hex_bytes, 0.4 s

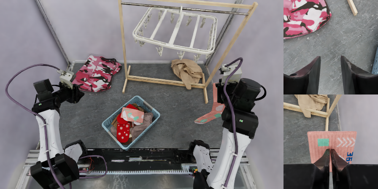R 367 522 397, 19 37 91, 94 -32 -7, 2. L -316 654 467, 38 43 82, 91 -1 -42, 32. Camera 891, 2 82 57, 100 -2 0

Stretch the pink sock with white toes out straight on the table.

6E19927B074D792857FFF800800800800800800A2C
